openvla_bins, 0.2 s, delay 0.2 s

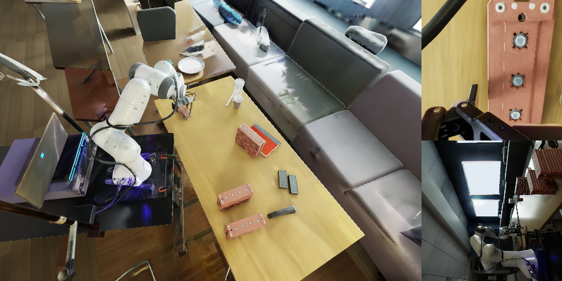R -236 -250 1535, -1 56 83, -86 42 -30, 89. Camera 1173, 1 -54 -84

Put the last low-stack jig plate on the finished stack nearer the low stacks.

128 128 128 128 128 128 243
